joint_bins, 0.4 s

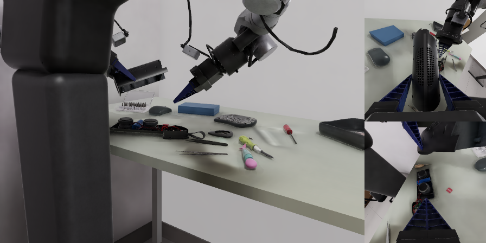R joints -65 -45 73 -67 51 -75 3, 287 -54 96, -49 65 -59, 87 39 -30, 0. L joints 21 25 1 -135 67 64 114, 265 101 138, 45 -72 -53, -61 -68 40, 73. Camera -459 -654 256, 77 59 -23, 61 -79 2

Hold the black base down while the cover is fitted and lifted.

115 127 149 124 124 137 122 0 132 129 127 124 124 127 131 79
